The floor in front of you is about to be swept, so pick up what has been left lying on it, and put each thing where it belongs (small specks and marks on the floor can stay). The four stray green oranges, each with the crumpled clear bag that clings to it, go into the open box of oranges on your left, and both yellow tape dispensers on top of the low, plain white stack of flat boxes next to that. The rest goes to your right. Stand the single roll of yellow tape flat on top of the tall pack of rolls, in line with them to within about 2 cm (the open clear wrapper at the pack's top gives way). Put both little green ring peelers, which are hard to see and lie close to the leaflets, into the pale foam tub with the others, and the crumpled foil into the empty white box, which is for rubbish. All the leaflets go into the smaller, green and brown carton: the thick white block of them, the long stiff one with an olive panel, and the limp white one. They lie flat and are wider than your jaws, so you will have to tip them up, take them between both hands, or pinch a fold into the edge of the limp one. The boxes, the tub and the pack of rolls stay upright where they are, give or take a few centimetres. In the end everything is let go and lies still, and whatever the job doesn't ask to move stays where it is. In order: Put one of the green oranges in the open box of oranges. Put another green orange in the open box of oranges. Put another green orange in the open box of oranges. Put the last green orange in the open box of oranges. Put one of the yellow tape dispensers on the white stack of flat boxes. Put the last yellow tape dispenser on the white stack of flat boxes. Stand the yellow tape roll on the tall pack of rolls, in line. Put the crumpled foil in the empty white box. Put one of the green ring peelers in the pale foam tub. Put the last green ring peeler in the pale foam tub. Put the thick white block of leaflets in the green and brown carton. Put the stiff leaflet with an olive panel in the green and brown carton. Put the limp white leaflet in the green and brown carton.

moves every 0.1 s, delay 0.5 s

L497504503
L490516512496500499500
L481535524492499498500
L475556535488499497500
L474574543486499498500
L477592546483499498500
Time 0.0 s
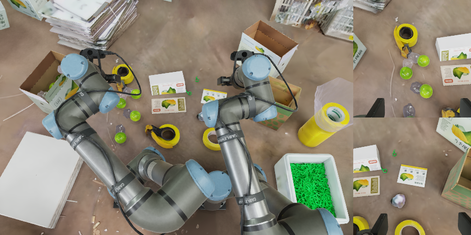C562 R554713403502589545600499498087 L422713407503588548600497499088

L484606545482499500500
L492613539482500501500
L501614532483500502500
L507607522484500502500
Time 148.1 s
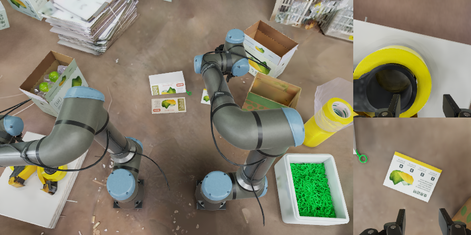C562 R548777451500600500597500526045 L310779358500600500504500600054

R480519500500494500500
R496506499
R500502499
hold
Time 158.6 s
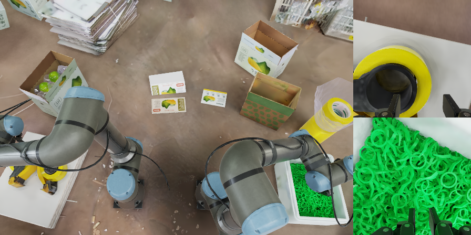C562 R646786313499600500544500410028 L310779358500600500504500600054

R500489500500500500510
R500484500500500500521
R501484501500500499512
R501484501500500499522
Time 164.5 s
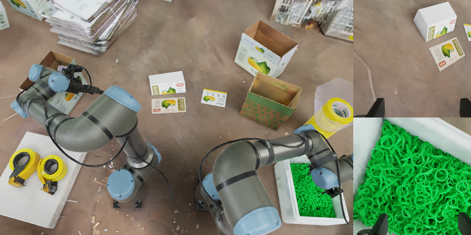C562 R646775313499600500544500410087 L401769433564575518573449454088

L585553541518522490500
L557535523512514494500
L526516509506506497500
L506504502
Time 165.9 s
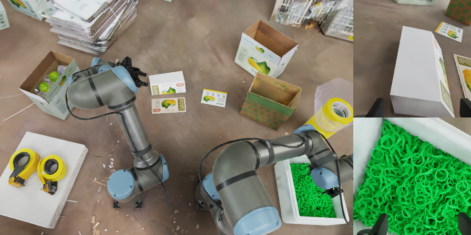C562 R646775313499600500544500410087 L456804474586551502517476404088

L513508500
L512508500
L512507500
L511506500
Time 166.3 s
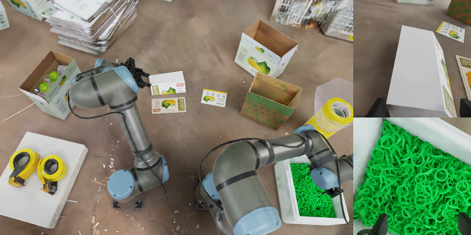C562 R646775313499600500544500410087 L460806474586551502517476404088

L510505500
L508505500
L508505499
L505503499499500500460
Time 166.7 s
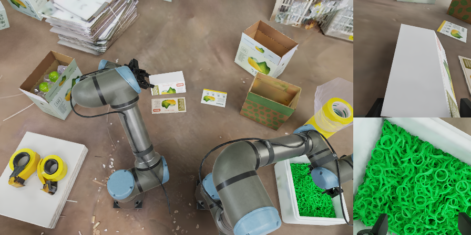C562 R646775313499600500544500410087 L465809474586551502517476404088

L503501499499500500460
L501500500500500500460
L501501500500500500460
L501501500500500500460
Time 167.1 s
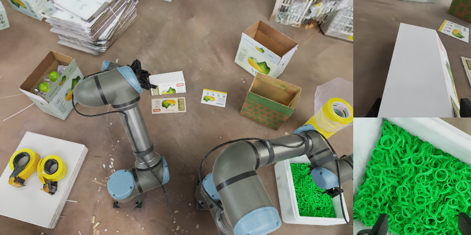C562 R646775313499600500544500410087 L468811474586551502517476404088

L501500500500500500460
hold
hold
hold
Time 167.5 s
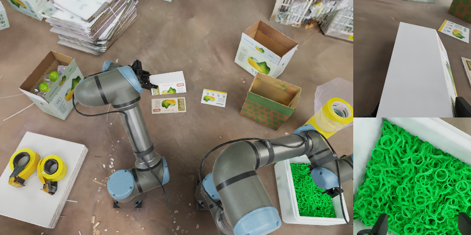C562 R646775313499600500544500410087 L468811474586551502517476405079

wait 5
L501495500499500504490
L502490500498500507490
L503485501498501510490
L503484501498501510490
L503483502498500511490
L503483501498500511490
L503482502498500511490
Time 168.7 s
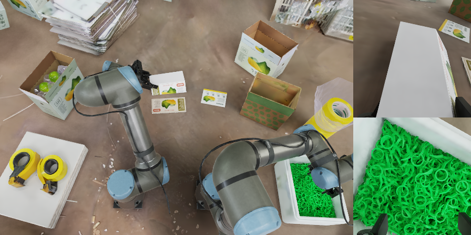C562 R646775313499600500544500410087 L468810474584555502518475405079

L503482502498500510490
L504482502497500511490
L504483502498500511490
L504483503498500511490
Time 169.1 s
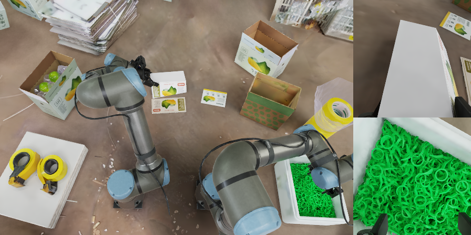C562 R646775313499600500544500410087 L469805474576565500521474406078

L504483502498500511490
L505482503498500511490
L505482502498500511490
L505483502498499511490
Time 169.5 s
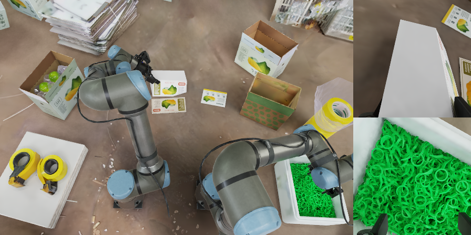C562 R646775313499600500544500410087 L471799474567574497525474407077

L505483502497499512490
L504482502498499510490
L503481502499499508490
L502481502501497505490
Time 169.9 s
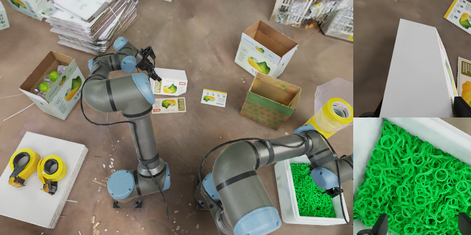C562 R646775313499600500544500410087 L472794474556583494528475407076

L502481502502496503490
L500481502503496502490
L500481501503496501490
L500481501503496501490
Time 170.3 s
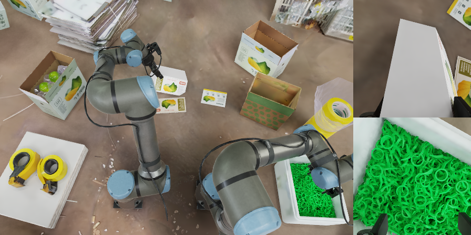C562 R646775313499600500544500410087 L474789475546589492532475409076

L500481500503496501490
L500482501504496502490
L500483501504496502490
L501489501503497501490
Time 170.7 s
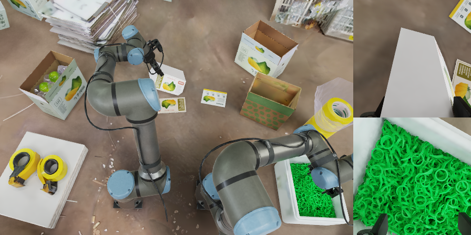C562 R646775313499600500544500410087 L474784475543590496538478410075

L501493500
L501497500
L500497500
L500497500
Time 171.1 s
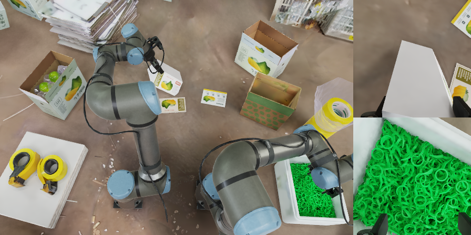C562 R646775313499600500544500410087 L474778475542591502543483411075

L500497500
L500498500
hold
hold
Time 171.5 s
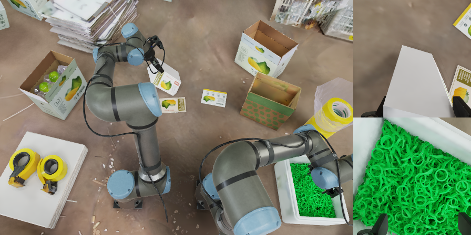C562 R646775313499600500544500410087 L474777475541591503544483412074

hold
L505498503
L510497505500499501490
L515496507
L515498507500498501490
L515499507500498502490
L515499506499498504490
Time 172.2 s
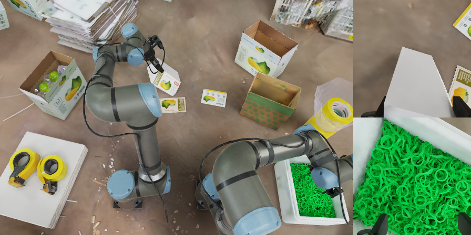C562 R646775313499600500544500410087 L474777475542591504544484412074

L515499504499499506490
L515499503498500507490
L515500503499500508490
L515500504498500508490
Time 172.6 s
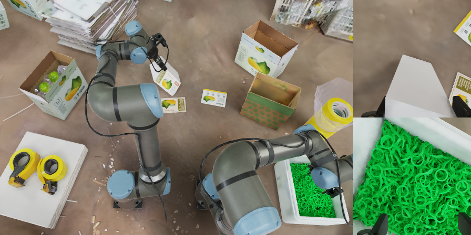C562 R646775313499600500544500410087 L480774478540591505546485413074

L515500504498500509490
L514501504498500509490
L511501502499500507490
L509502502499500506490
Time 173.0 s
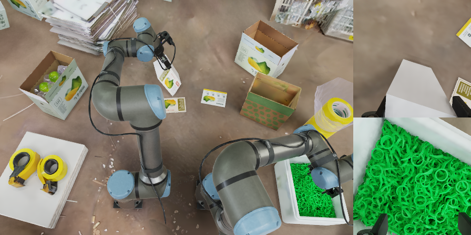C562 R646775313499600500544500410087 L485773479533594504548487413074

L509502502498500506490
L510502503498500507490
L509502502498500506490
L508502502499500506490
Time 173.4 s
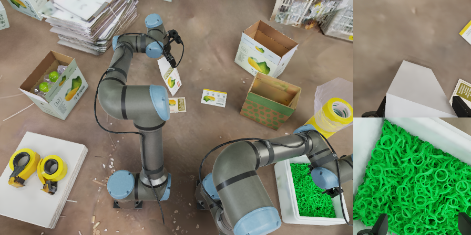C562 R646775313499600500544500410087 L490773480523597503549491413074

L508502502499500505490
L507502502499500505490
L505502501499500503490
L504502501499500503490
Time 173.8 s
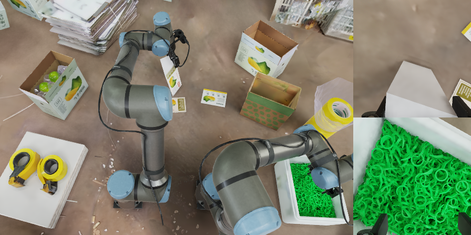C562 R646775313499600500544500410087 L493773481515599501550493413074

L504502501499500503490
L505502502499500504490
L505503501499500504490
L504503501499500503490
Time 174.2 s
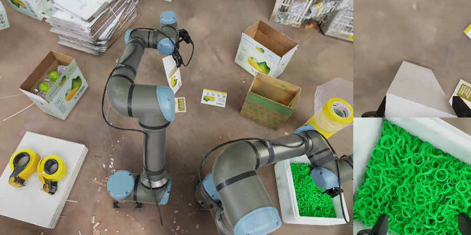C562 R646775313499600500544500410087 L495773481510600500550495414074

L504502501499500503490
L504502502
L503502501
L502502501499500502490
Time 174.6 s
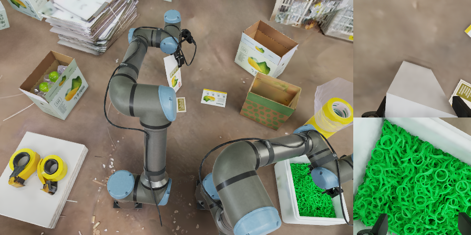C562 R646775313499600500544500410087 L497773481506600500550497414074

L502502501
L503502501499500503490
L503502500
L503502501
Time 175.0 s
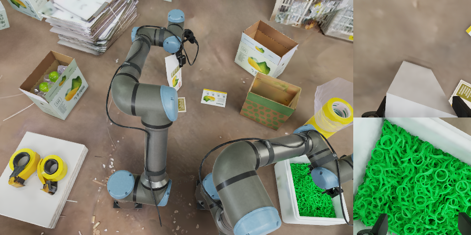C562 R646775313499600500544500410087 L498774482504600499550497414074

L502502501500500502490
L502502501
L503502501499500503490
L503502501
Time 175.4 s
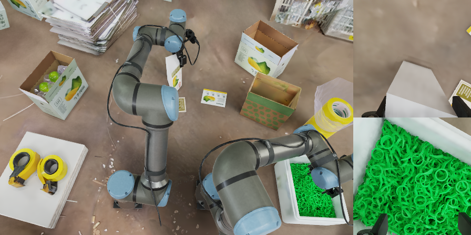C562 R646775313499600500544500410087 L499774482501600498551498414074

L503502501499500502490
L501502500
L501502500
L500502500500501501515
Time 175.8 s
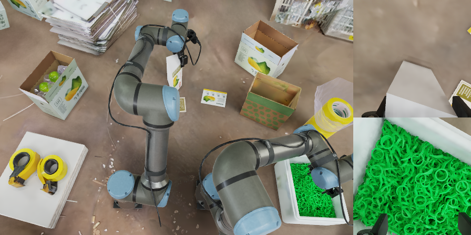C562 R646775313499600500544500410087 L500774482500600498551499414074

L500502500500501501515
L500502500500500501515
L500502500500500500508
hold
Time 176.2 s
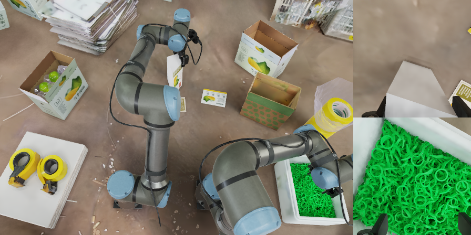C562 R646775313499600500544500410087 L500774482498600498551499414074

hold
hold
hold
L500495500
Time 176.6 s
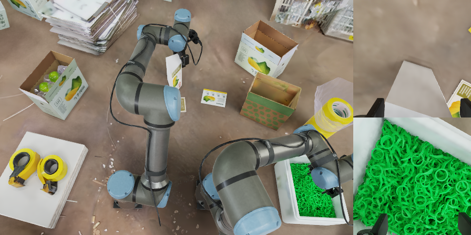C562 R646775313499600500544500410087 L500774482497600498551499414088

L500489500
L500484500
L500482500
L501482501
L501482501
L500482501
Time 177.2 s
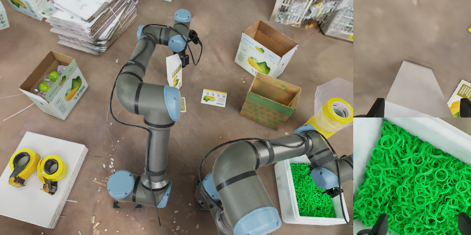C562 R646775313499600500544500410087 L500774482497600498550499413088

L500482500
L500482500
L500483500
L500489500
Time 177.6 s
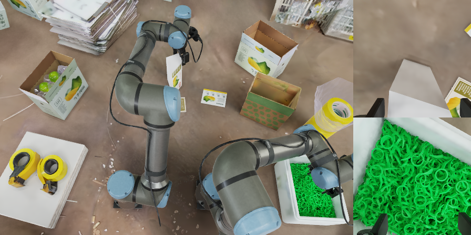C562 R646775313499600500544500410087 L500768482497600498550499414088

L500493501
L500497501
L500497500
hold
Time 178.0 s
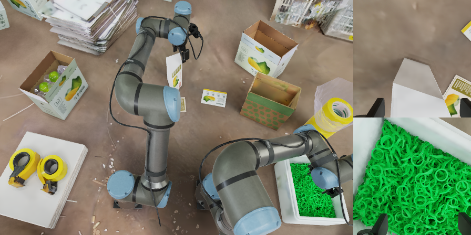C562 R646775313499600500544500410087 L500763482497600497550499414088

hold
hold
hold
hold
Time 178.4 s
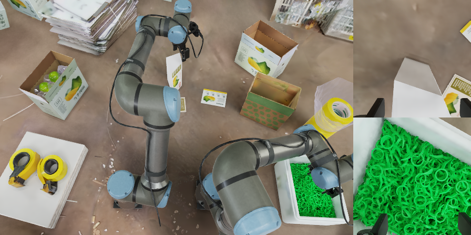C562 R646775313499600500544500410087 L500762482497600498550499414088

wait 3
L497500497499497499500
L487499488497490497500
L474498473494479494500
L464496458492469491500
L460495446490461489500
L460495438488456488500
L464497433486454487500
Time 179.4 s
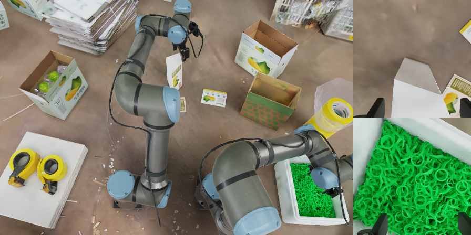C562 R646775313499600500544500410087 L499761481499600497553498416088

L471498433485454487500
L478499437485457488500
L485499445486462490500
L491500457488470492500
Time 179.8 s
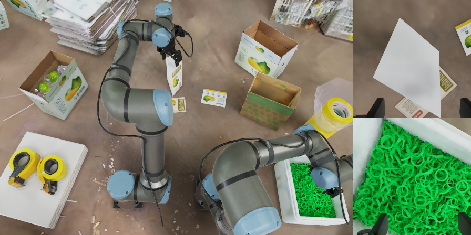C562 R646775313499600500544500410087 L485760463515598488583481448088

L496501473492481495500
L499501488496492498500
L500501497
hold
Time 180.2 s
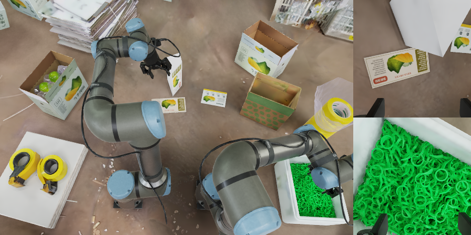C562 R646775313499600500544500410087 L476759440538591485593462504088

hold
hold
L500503501499499500500
L500509503498495500500
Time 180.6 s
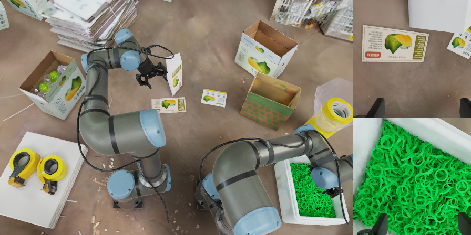C562 R646775313499600500544500410087 L475759434544589485589460521088

L500518505495490501500
L500528506493484501500
L500536507490480502500
L500542507488476502500
L501547507486474503500
L501549505486472503500
L502550503485471503500
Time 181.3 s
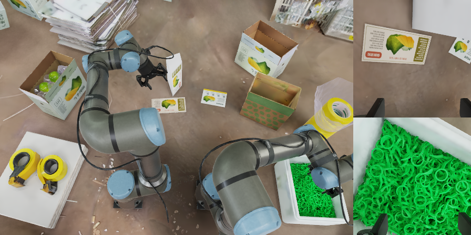C562 R646775313499600500544500410087 L475764435544589486587462532088

L503549500485471503500
L503547498485473502500
L502543497486475502500
L502538496487478502500
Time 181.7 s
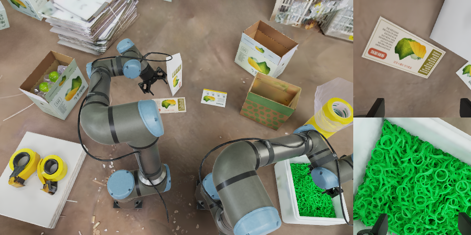C562 R646775313499600500544500410087 L475780438545588486573472563088

L502532496489481502500
L502524495492485501500
L502515496495491501500
L501507498498496500500
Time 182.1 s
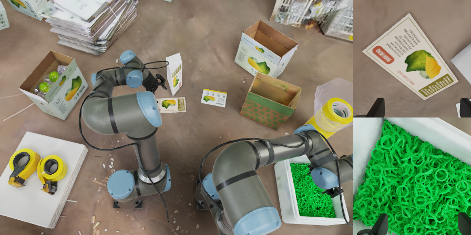C562 R646775313499600500544500410087 L476797438547587486547488587088

L500503500
hold
hold
hold
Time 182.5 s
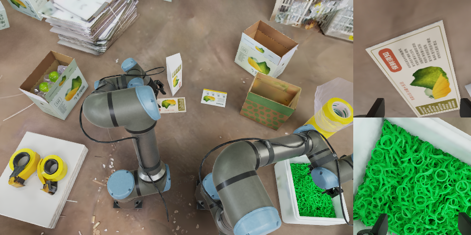C562 R646775313499600500544500410087 L477806436548587486529499596088

hold
R497498507500499500500
R486492525500495500500
R469484548500489500500
